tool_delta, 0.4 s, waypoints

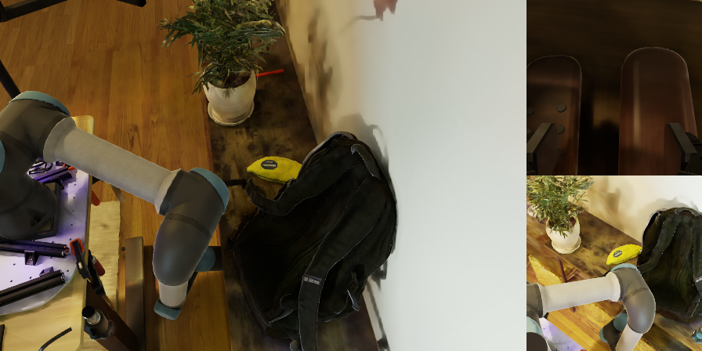R 17 1278 538, 72 64 26, 34 1 -94, 55. Camera 1333, 0 82 57, 100 0 0

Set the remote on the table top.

R507456500501501499499
